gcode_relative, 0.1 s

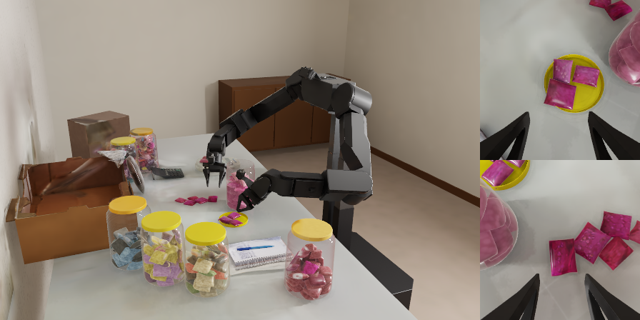R 502 -43 62, 24 50 -83, 89 -46 -1, 49. L 473 257 92, 40 -48 -78, -77 -64 -1, 63. Camera 981 1630 809, -32 -88 -34, -94 34 0

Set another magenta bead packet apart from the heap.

T1 G91 G1 X1.8 Y2.9 Z-5.7 A-1.3 B0.4 C1.3 S50.3
T2 G91 G1 X0.0 Y0.0 Z0.0 A0.0 B0.0 C0.0 S63.1
